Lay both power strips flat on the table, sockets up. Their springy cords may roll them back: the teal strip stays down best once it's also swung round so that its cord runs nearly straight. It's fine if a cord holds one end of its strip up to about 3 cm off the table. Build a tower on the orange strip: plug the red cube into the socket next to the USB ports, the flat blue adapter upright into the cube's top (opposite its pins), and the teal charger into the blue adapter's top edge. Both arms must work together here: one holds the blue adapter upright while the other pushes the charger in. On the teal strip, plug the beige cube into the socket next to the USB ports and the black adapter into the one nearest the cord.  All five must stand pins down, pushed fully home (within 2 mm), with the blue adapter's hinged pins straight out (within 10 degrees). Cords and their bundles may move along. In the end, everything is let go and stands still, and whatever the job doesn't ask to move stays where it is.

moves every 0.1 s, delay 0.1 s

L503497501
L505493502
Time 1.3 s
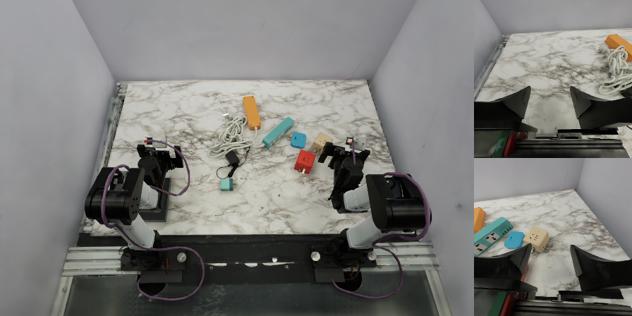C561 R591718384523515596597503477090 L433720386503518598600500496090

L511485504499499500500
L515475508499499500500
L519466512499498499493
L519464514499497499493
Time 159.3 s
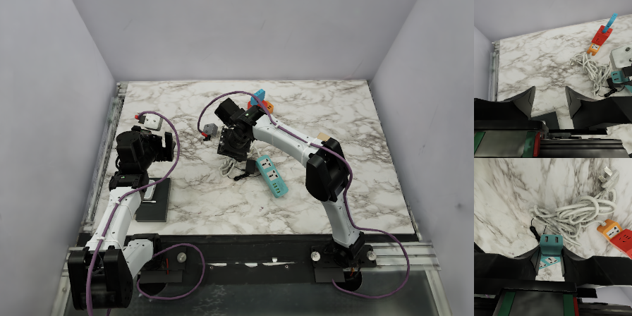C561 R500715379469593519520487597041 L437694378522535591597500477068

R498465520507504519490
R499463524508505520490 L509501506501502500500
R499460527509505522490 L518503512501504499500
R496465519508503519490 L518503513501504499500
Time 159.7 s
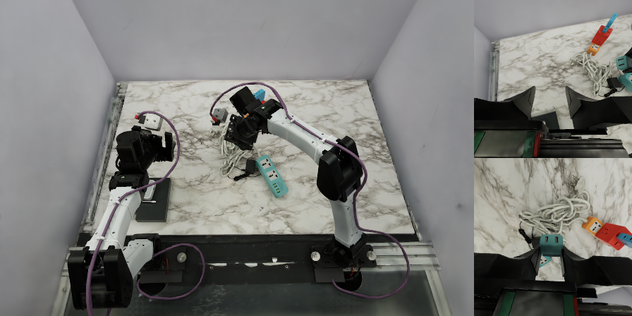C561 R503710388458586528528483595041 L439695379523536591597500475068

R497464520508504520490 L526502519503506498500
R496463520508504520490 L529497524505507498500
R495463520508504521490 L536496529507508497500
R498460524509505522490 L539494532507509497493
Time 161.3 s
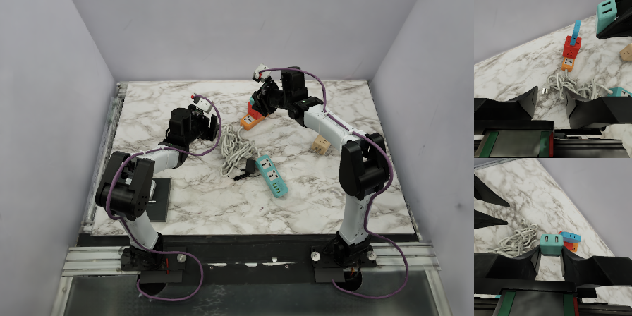C561 R516693421433541562562485577041 L479707409553529580584499445056

R497465522509503520490 L548492527507513495494
R497470522508503520490 L547493527507513495495
R497475523508503519490 L547495526506513496500
R498481523507503519490 L547495525506513496500
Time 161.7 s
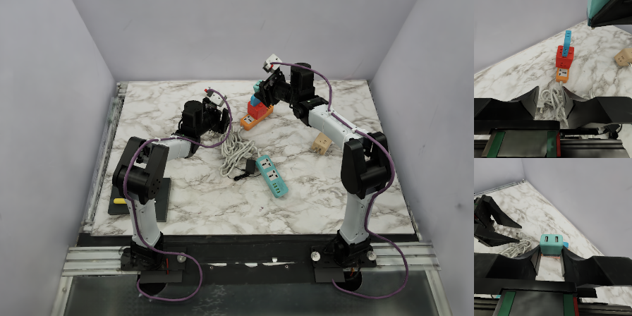C561 R518685428432525569568487572041 L491709418561525575578498437051

R498485521506502518490 L545495524506513496500
R496487514504501514490 L535494515505511497500
R496486516505501516490 L530495512504510497495
R497486517506502516490 L527495509504509497495
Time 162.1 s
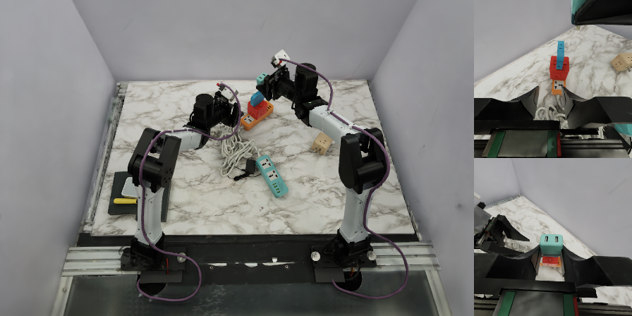C561 R520684434433515573572492568041 L500710424568521570572498431050

R497488517506502516490 L526494510504508498500
R496497512504501513490 L521496505503506498500
R493499506503499510490 L515496500502505499500
R491500502503499508490 L510495498501504499500
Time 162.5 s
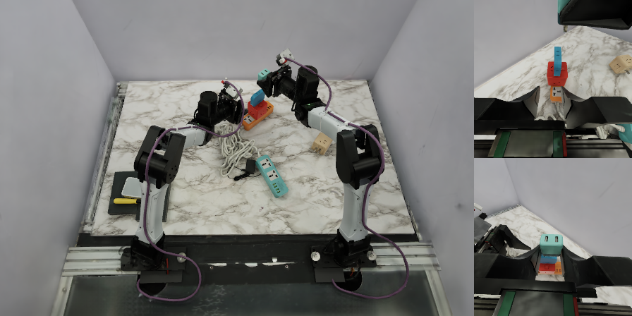C561 R521685439434505575575497566041 L504710427571519568570499428046

R490500501502498507490 L509494499502504499500
R491501500502498506490 L508494499502504499500
R490502499501498505490 L508494500502503499500
R490503497501498504490 L507495500502503499500
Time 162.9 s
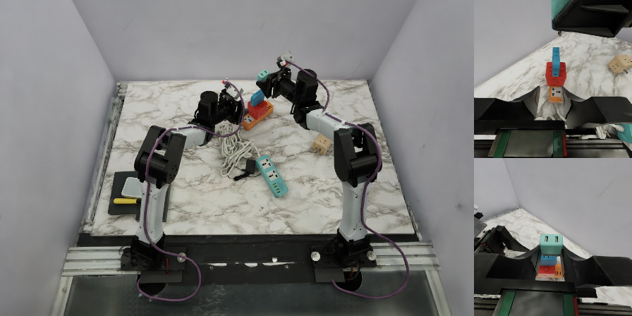C561 R521687439434502575575497566041 L505709427572518567568499427046

R490504497500498504490 L506497499
R490501497500498504490 L504500499
R490499498500498504490
R490498498500498504490
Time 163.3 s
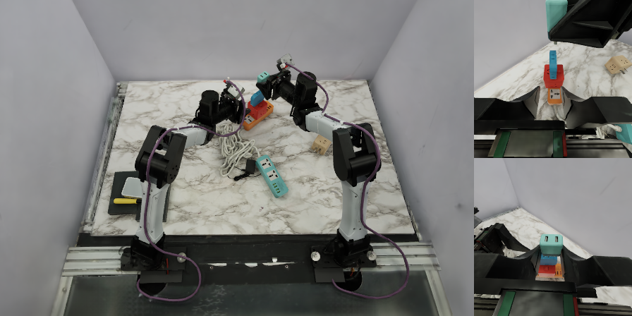C561 R521688439434502575575497566041 L507709427573518566567499426046

R490497497500498503490 L499498501
R490498497499498503490 L499498501
R490498497499498503490 L499498501
R490499497499498503490
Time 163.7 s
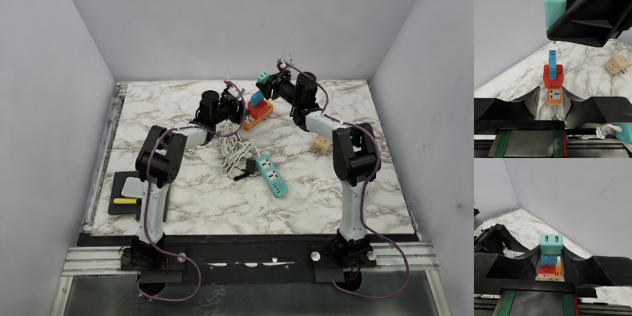C561 R521688439434501575575498566041 L507709427573517566567499426046

R492498498500498502490
R495498499
R495497499
R497496499
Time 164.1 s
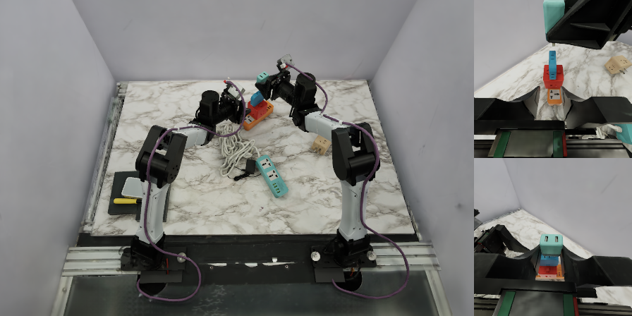C561 R520689439434501575575500566041 L507709427573517566567499426046

R498496500
R500497500
R501497501
R501497501
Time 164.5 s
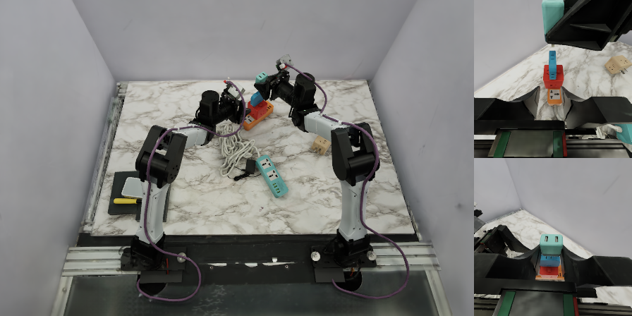C561 R519688439433500574574500567041 L507709427573517566567499426046

R501497501
R500497501
R500497501
R500497501
R500497501
R500497501
R500497501
R500498501
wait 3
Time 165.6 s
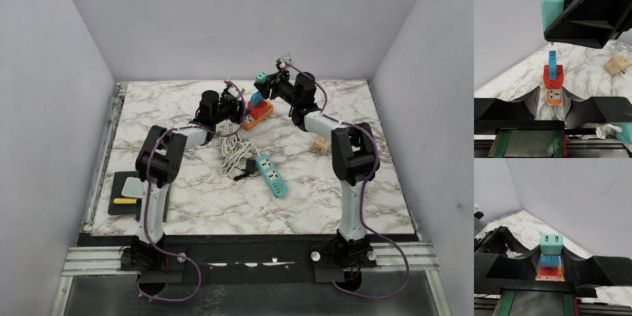C561 R519688439433500574574499567041 L507709427573517566567499426046

L504500502500499500494
L509500503500498500494
L514501508500498501491
L519505510499498501495
L518512508497499501500
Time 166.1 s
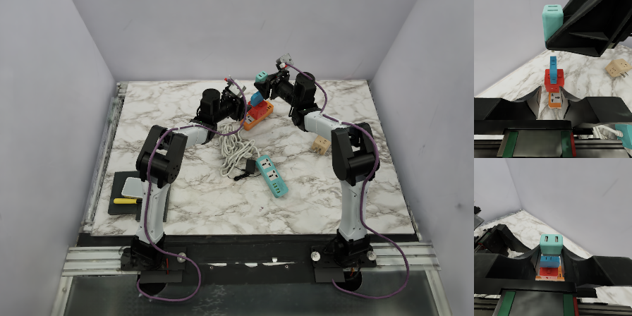C561 R519688439433500574574499567041 L510705429573513567567501426037

L514519506495499502500
L509521505494499502500
L508518505495499502500
L509516505495499502500
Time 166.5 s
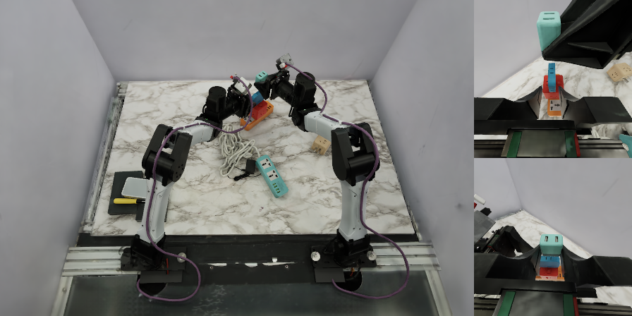C561 R519688439433500574574499567041 L513706432573514567568501426037

L508515502495499502500
L509516502495499502500
L509517502495499502500
L508517502495500502500
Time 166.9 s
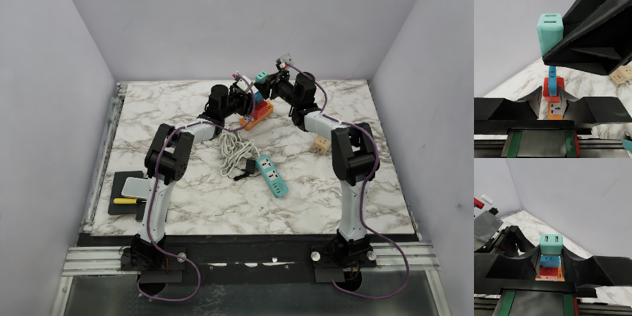C561 R519688439433500574574499567041 L515706434573514567568502427037

L506517500495500502500
L504516498495500501500
L504515497496500501500
L504514497496500501500
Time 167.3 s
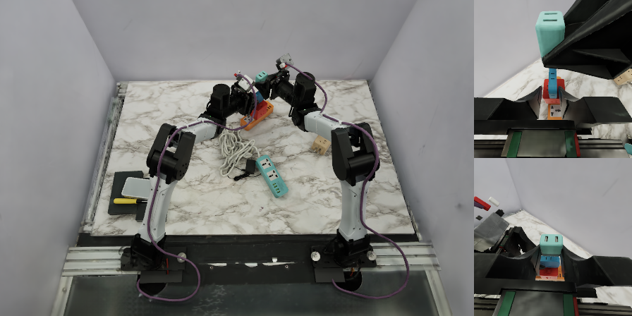C561 R519688439433500574574499567041 L515707435573514567568501427037

L504514497496500501494
L503513497496500501494
L502509498497500501489
L501504499498499500489
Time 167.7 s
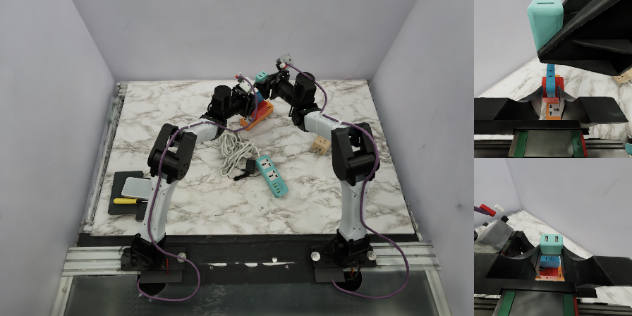C561 R519688439433500574574499567041 L516711434573517566567500426030

L500500500499499500489
L500498501500499500489
L500498500500500499489
L500497500500500499491
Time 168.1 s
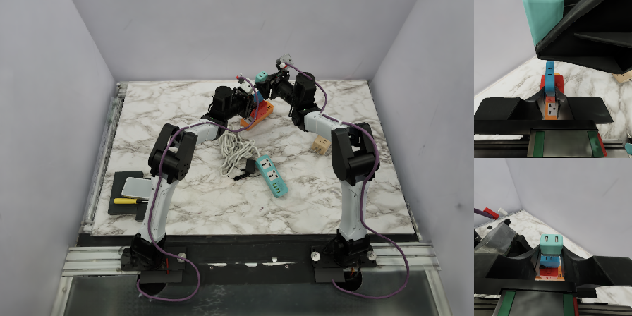C561 R519688439433500574574499567041 L516711434572518567568500427016

L500497500500500499492
L500497500500500499495
L500497500500500499495
L500497500501500499504
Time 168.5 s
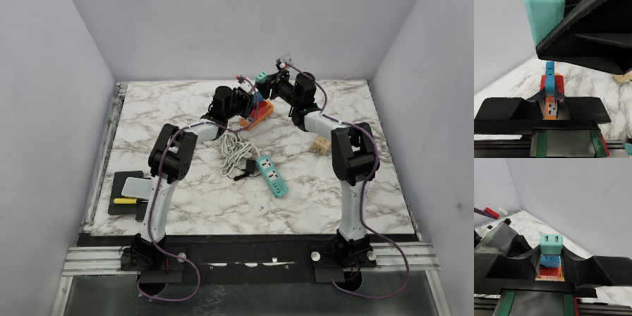C561 R519688439433500574574499567041 L516711434572518567568499427016

L500497500
L500498500
L500498500
L500498500
L500498500
L500498500
L500498500
L500498500
L500498500
L500498500
L500498500
L500498500
R500501499 L500498500
R499502499 L500498500
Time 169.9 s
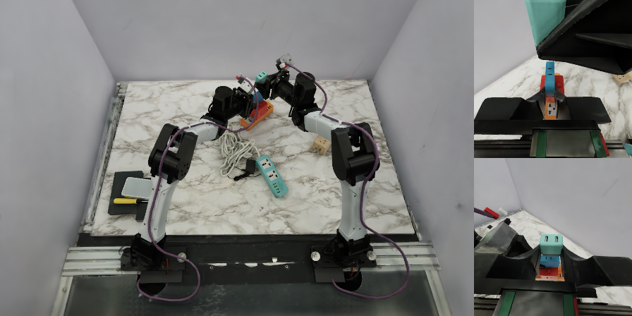C561 R519688439433500574574499567041 L516711434572518567568499427016

R498505498499499500490 L500498500
R498507498 L500498501
R497508497499498500490 L500498501
R497510496 L500498501
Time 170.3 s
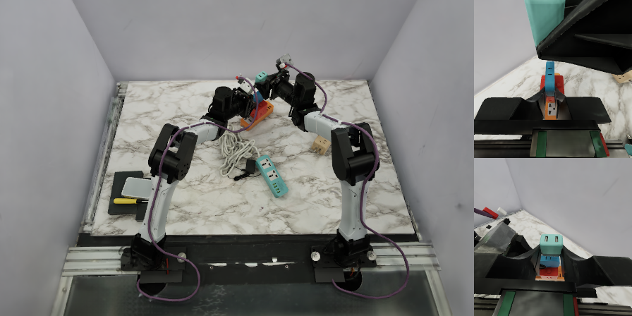C561 R519688439433500574574500567041 L516711434572518567568499427016

R496510496500497499490
R495510495500497499490 L500498501
R495509495500497499490 L500498501
R495509494 L500498501
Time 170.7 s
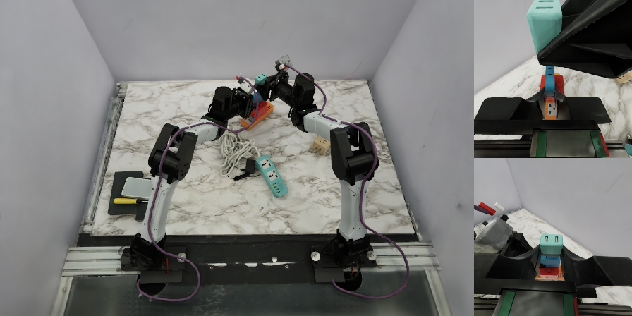C561 R519690439432501574574500568041 L516711434572518567568499427016

R496507495
R497506495
R498506496
R498506496 L500498501
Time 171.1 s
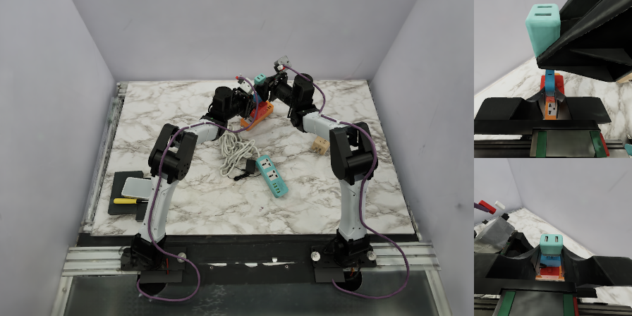C561 R518691439432502573573499568041 L516711434572518567568499427016

R498506496
R498505496
R499505496
R499503497
R499501498
hold
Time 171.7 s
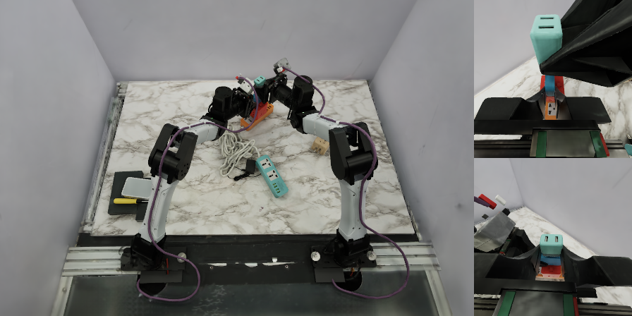C561 R518692438431502572572500569041 L516711434572518567568499427016

hold
hold
hold
hold
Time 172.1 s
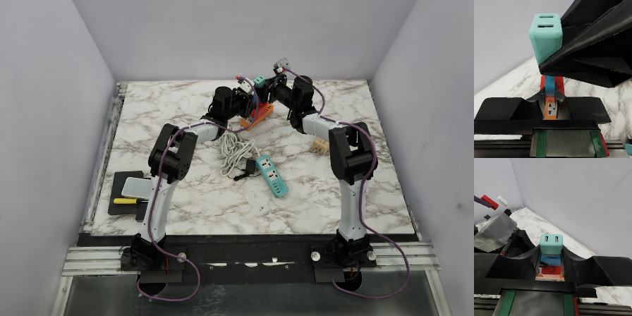C561 R517692438431501572572499569041 L516711434572518567568499427016

R501501500
R501502500
R500504500
R500504500
R500505501
R500507501
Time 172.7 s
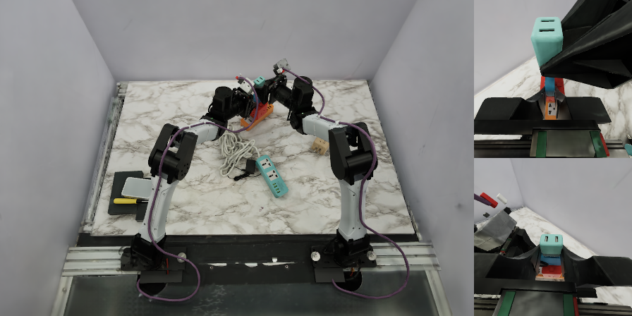C561 R517693437431501572572499569041 L516711434572518567568499427016

R500509501
R501510500
R501508500
R501508500
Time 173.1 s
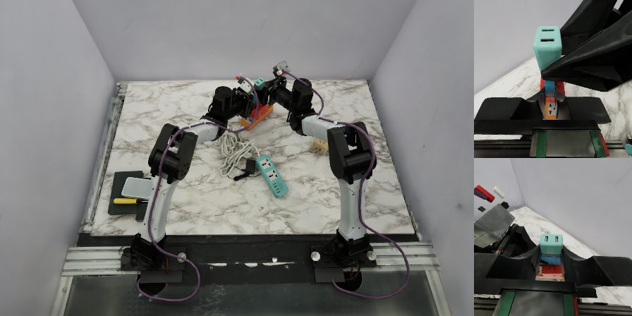C561 R517694437431501572572499569041 L516711434572518567568499427016

R500508501
R500508501
R501507501
R501504500
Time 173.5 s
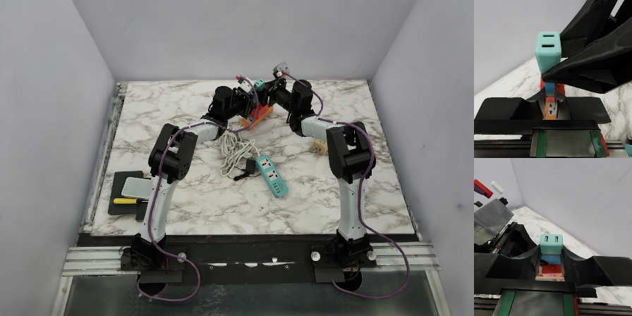C561 R517696437431501572572499569041 L516711434572517567568499427016

R501502500
R500502500
R500502500
hold
R501502500
R501502500
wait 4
R500505500498500500490
R500508500497500499490
R500511500496500498490
R500514500496500498490
R500517500495501497490
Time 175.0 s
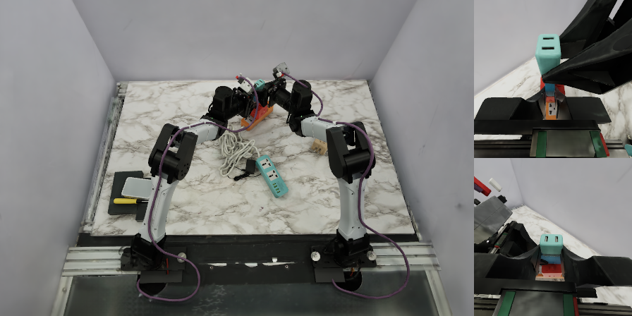C561 R517696437431501572572499569041 L516711434572518567568499427016

R500519500494501497490
R501523499493501497490
R501527499492501497490
R501532498490501496490
R502536497489501496490
R501536497489500496490
R502536497489501496490
R501525498492500497490
R501514500495501498490
R500515500495500498490
R501515500495501498490
R501515500495500498490
R501515500495501498490
R501515500495501498490
R500515500495501497490
R500515500495500498490
R501515500495500498490
R501515500495500498490
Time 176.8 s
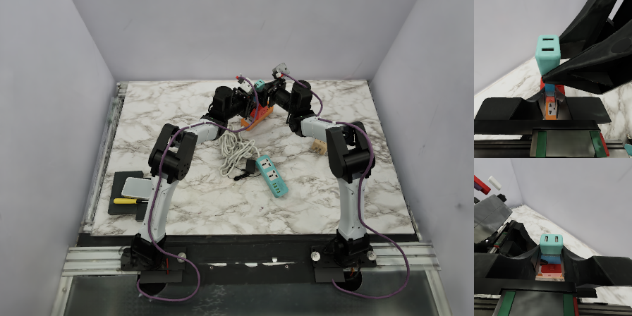C561 R517697437431501572572498569041 L516711434572518567568499427016

R500514499495500498490
R500514500495500498490
R501512500496500498490
R501512499496500499490
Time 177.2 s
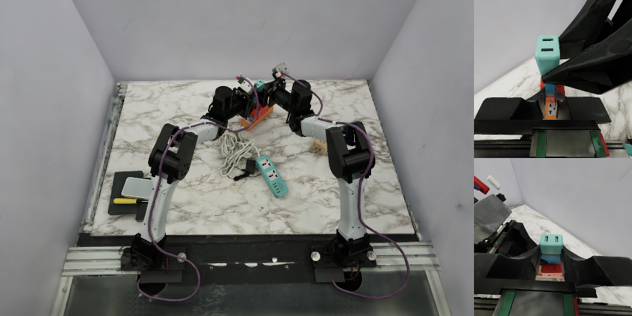C561 R517697438431502572572498569041 L516711434572518567568499427016

R501511499496500499490
R500511498497500499490
R500508498
R500507498
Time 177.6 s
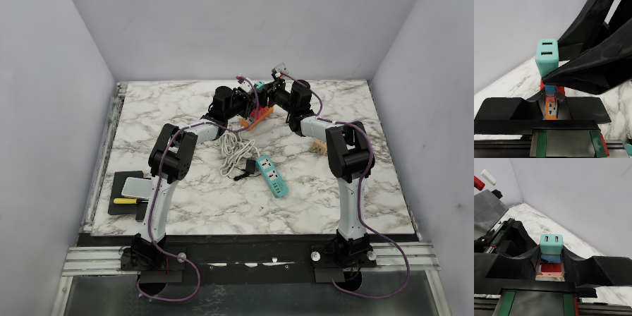C561 R517698438431504572572499569041 L516711434572518567568499427016

R501507499
R501507499
R501507499
R500507498
R500507498
R500507498
R500507499
R501506499
R501507499
R500504499
R500501500500500500490
L500499500500500500530
L500499500500500500530
L500503499498500501524
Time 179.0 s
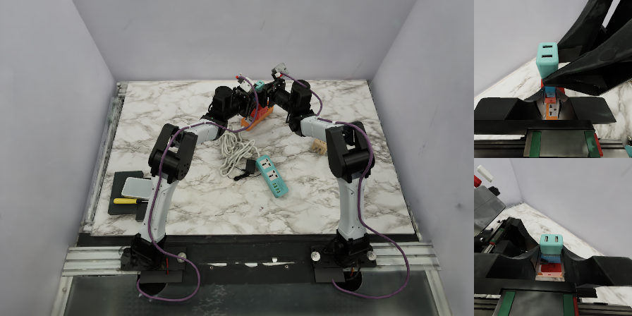C561 R517698438431504572572499569041 L517708435572513568569502427043

L499512496494501503500
L500513495494501503500
L500513495494501503500
L500512496494501503500
L498511491494502503500
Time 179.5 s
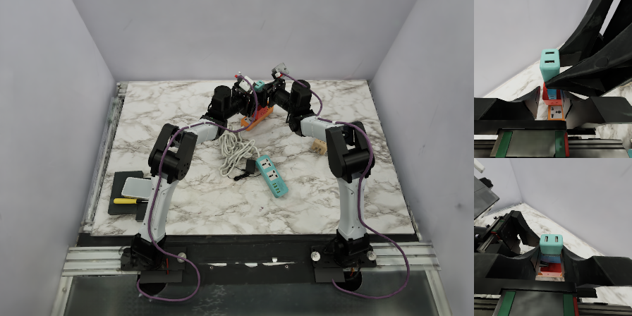C561 R517698438431504572572499569041 L516708435572513568569501427045

L495509488495502502500
L488503482496502502500
L480500476497502501500
R499501500499500500540 L472497471497501501500
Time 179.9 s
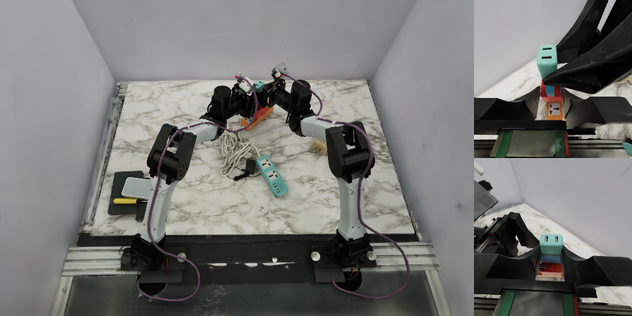C561 R517698438431504572572499569041 L515708431573517566567500426045

R499501500499500500540 L468494470
R500501500499500500540 L463491471
R500488501503500501514 L462488471501499500500
R499461503510500504509 L462487470501498500500
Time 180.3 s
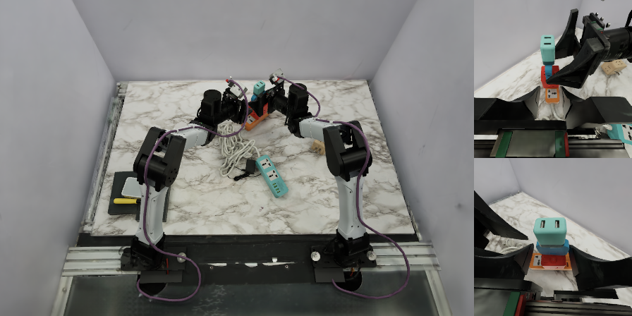C561 R518712436431518570572506569084 L505705422572519566568498427045

R498443507516500505506 L462490470500497501500
R498441507516500505500 L469496476500497501500
R498439507516500505500 L467502477498495502500
R498437508516500505500 L464509476497493503500
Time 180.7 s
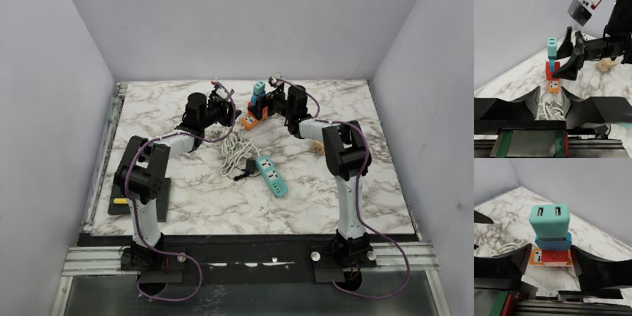C561 R518713436431519570572506569089 L496697415570516569570499429045

R498436508516500505500 L462513475495492503500
R500435504516499506500 L458511475495489504500
R501433501517498506500 L456511476495487504500
R501432499517498506500 L456517476493487504500
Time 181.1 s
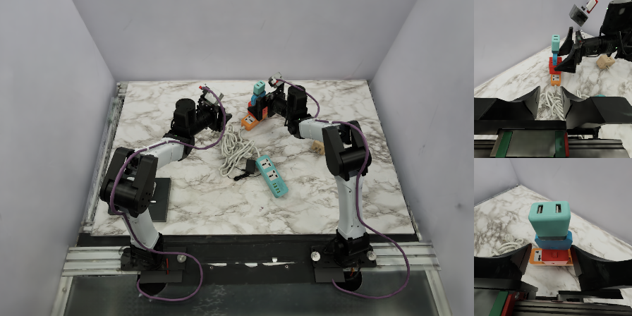C561 R518713435431519570572506569089 L486693407565516574575500434045

R505434492517497506500 L454521476491486505500
R511438487516498505500 L452523476490485505500
R514441486516498505500 L454525476489486505500
R521438486517499506500 L454525474489486505500
